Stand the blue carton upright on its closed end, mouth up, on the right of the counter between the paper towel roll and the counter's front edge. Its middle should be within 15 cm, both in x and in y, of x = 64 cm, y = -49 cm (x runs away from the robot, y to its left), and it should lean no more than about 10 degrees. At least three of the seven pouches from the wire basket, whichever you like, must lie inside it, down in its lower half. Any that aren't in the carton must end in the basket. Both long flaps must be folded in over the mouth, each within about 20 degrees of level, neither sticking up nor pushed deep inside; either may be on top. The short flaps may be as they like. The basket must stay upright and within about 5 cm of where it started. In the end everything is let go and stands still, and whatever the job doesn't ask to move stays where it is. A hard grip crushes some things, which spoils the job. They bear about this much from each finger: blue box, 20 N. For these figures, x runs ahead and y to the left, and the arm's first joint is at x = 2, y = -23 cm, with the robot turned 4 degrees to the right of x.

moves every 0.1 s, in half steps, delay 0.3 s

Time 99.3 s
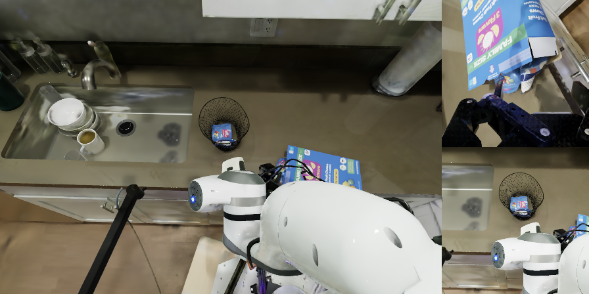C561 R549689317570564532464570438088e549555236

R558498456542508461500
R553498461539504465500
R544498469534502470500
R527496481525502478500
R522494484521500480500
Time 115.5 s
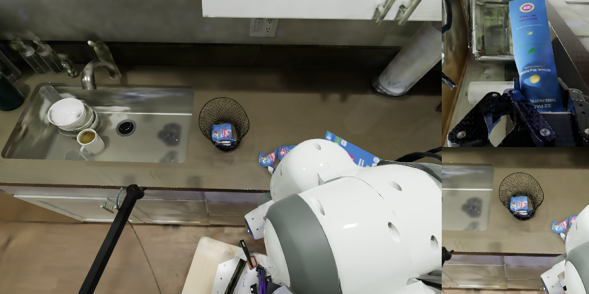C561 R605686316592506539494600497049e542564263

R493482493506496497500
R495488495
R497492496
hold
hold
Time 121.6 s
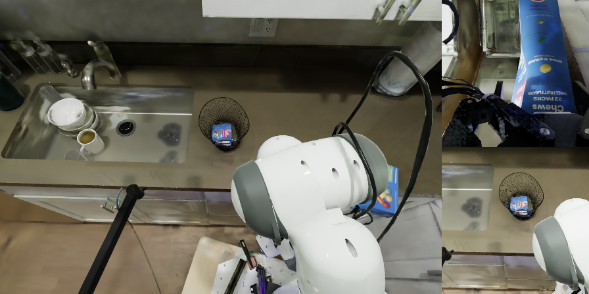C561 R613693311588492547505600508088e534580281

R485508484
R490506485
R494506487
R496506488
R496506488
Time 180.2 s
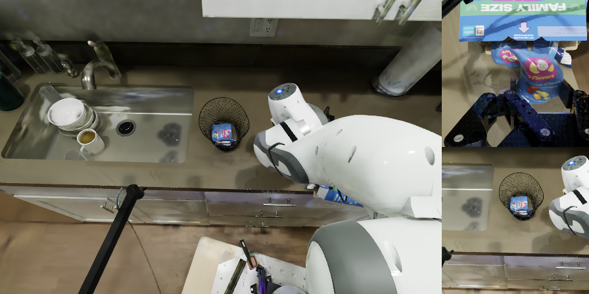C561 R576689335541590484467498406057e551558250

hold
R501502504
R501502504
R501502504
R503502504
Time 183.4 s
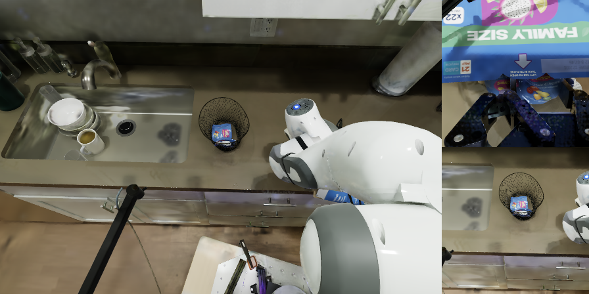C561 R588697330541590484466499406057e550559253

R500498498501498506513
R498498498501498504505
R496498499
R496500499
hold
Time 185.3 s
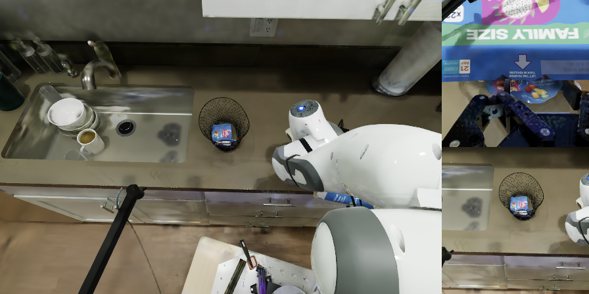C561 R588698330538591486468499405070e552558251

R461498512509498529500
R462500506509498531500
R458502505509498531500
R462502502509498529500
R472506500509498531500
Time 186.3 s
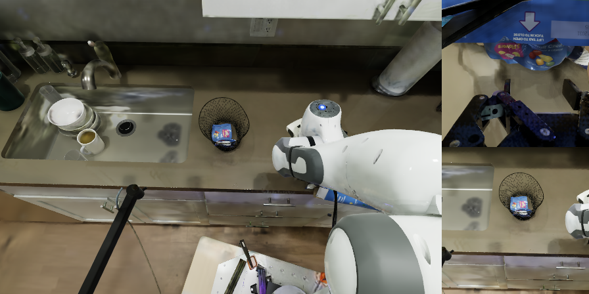C561 R578699334513599495471499404070e555557250

R492504499504500512469
R492504499503500508479
R492502499503500506489
R492502501
R492502501
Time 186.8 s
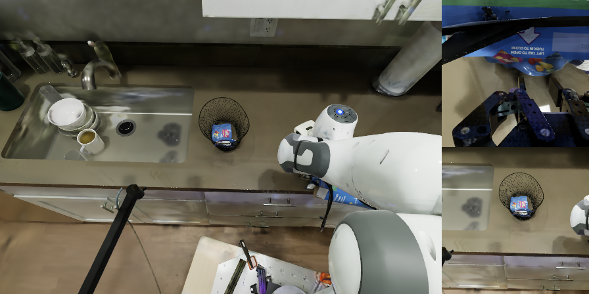C561 R578701333504600498471499404027e556557250

R494500501
R494500501
R496500501
R496500501
hold
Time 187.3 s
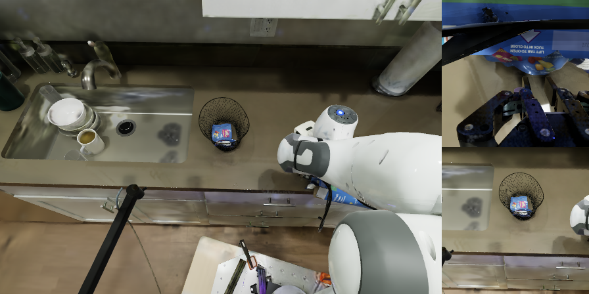C561 R578701333503600498471499404026e556557250

hold
hold
hold
hold
R500498500500500500528
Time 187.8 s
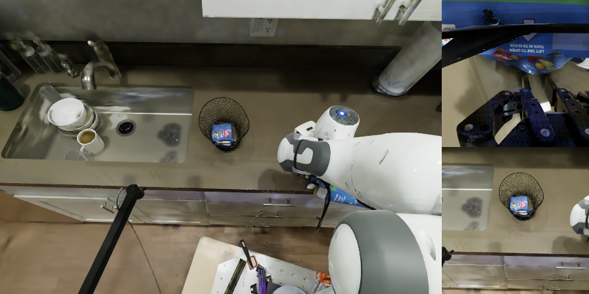C561 R577701334502600499471500404026e556557250

R500498500500500500528
R500498500500500500525
R500500500500500500516
R500500498500500500506
hold
hold
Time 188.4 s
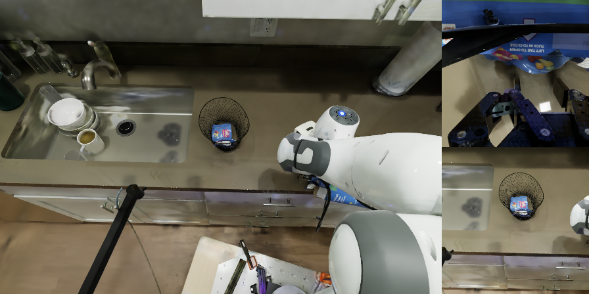C561 R577701334502600499471500404054e556557250

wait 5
R504502499
R508506499
R515506496
R521506495
R525506494
R525504494
R525504494
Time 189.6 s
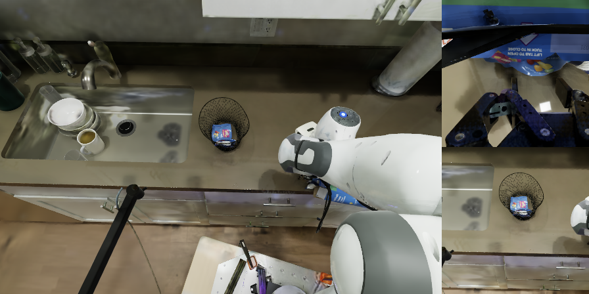C561 R579701333502600499471500404054e557557249

R523502494497500496500
R519502495
R521502495496500488500
R525500492493500481500
R527500492492502475500
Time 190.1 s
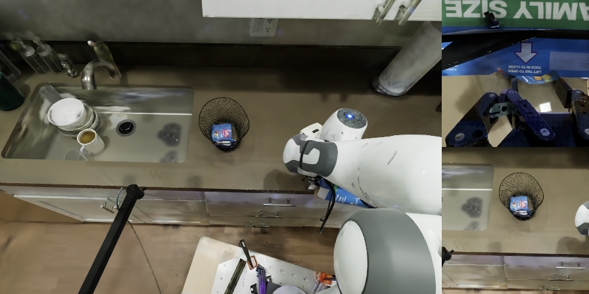C561 R582702332502600499471500404054e557557249

R523500492491502471500
R517500493490504473500
R513500494490504473500
R513500494491504481500
R514500496492504485500
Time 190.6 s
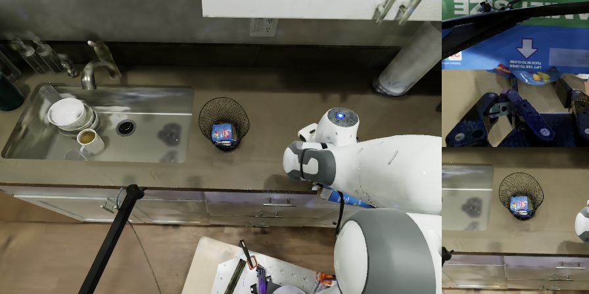C561 R585701331514599497473501404054e557557249

R514500496492506489500
R514500496493506491500
R514500498493504491500
R514500498493504491500
R512498500495504493500
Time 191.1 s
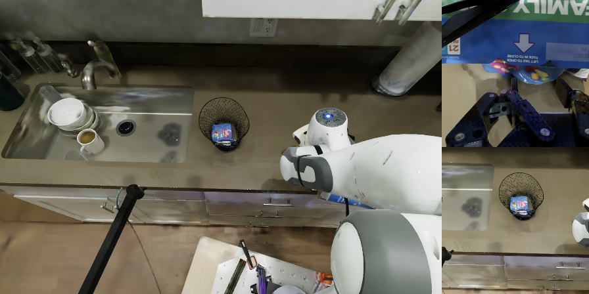C561 R585701331519598496472501404054e556557250

R511498502497502494500
R507500503
R504500501
hold
hold
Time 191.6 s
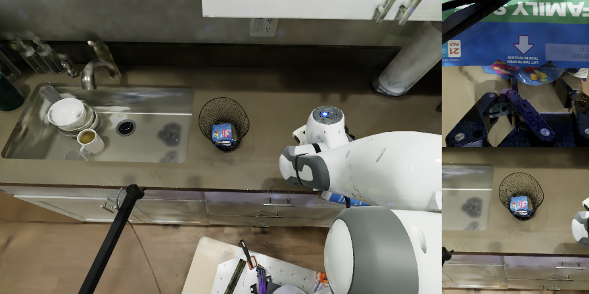C561 R586701330522597493471500404054e555558251

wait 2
R494496501
R490494502
R478490512504500514500
R467488523508500525500
R469490535509500533500
R476490540510496535500
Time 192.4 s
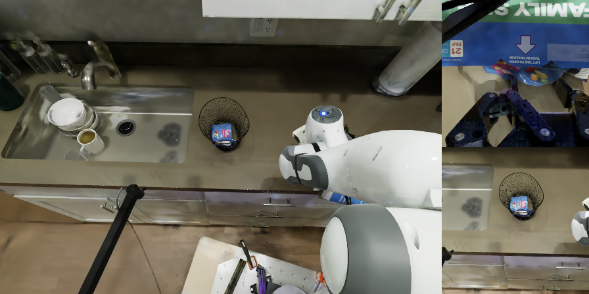C561 R587701331523597493471500404054e555558251

R488494540511496529500
R501500534507496521460
R506504527504496515460
R508508523504496512460
R507510521504496510470
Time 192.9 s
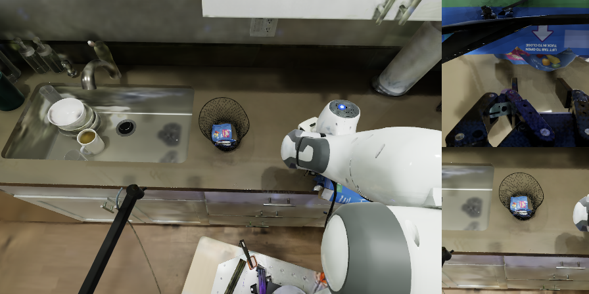C561 R583700336507600497470499405052e555558252

R505508517501498508479
R508508513501498506489
R509510507
R505508505
R503508504
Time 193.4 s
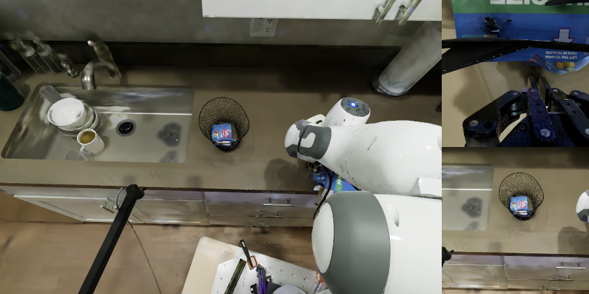C561 R585700339502600499470500405010e554559255

R499504504
R497504507
R497504507
R497504505
R499504504
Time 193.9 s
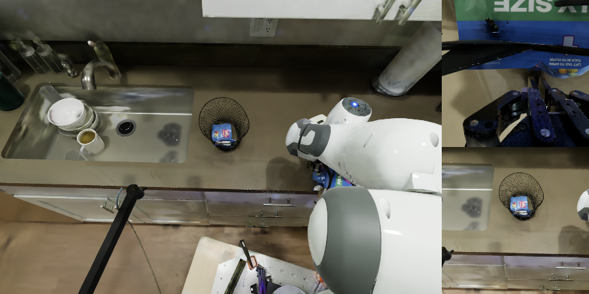C561 R586701339502600499470499405010e553560256

hold
hold
hold
hold
hold
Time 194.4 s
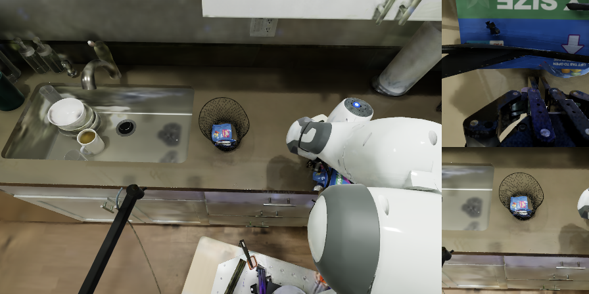C561 R586701340500600499471499404010e553560257

R506498497
R512500496
R515498494
R519498493
R519498493499500494500
R517496493496500490500
R517496493495498483500
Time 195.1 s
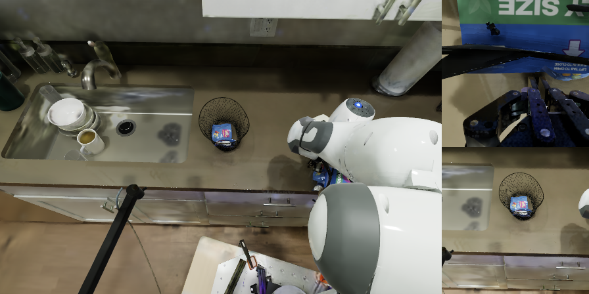C561 R587701340500600499471499404010e553560257

R521496493495500479500
R515498494495502481500
R510498496498504486500
R508498497498504490500
R508498497501504492500
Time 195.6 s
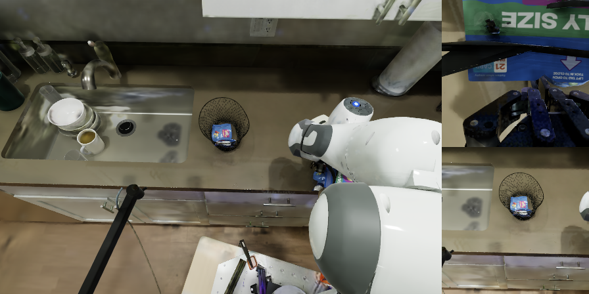C561 R590701339505600497472499404010e554560257

R506498499501502494500
R506498499501502494500
hold
hold
hold
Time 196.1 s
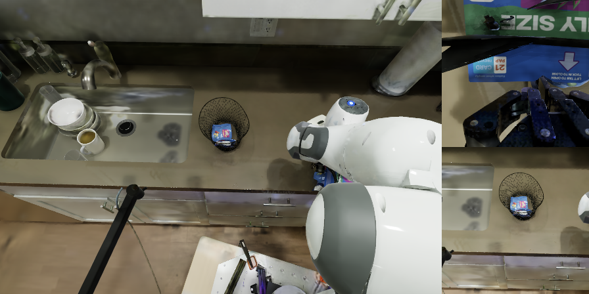C561 R591701339509600496472499404010e553560257

hold
hold
hold
hold
hold
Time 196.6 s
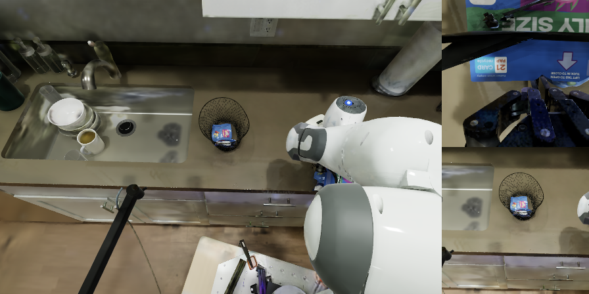C561 R591701339511599496471499404010e552560257

hold
hold
hold
R504498497497500494500
R508498497496500488500
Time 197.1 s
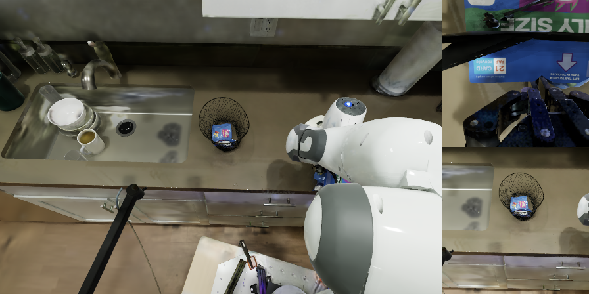C561 R591701339511599497471500404010e552560257

R510498496493500483500
R509500494493500479500
R511500494492502477500
R513500494490502477500
R511500494493502483500
R510500496494502489500
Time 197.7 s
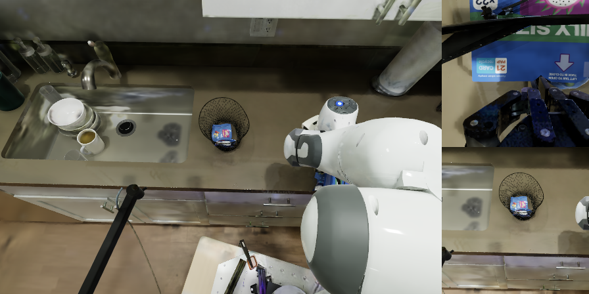C561 R592700338519598495472500404010e551560257

R508498497495502495500
R508498497495502497500
R508498497
R508498497
R506498497
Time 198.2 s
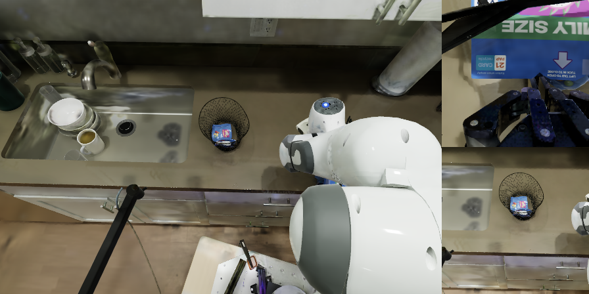C561 R593701338527596494472501404010e549561258

R504498497
hold
hold
hold
hold
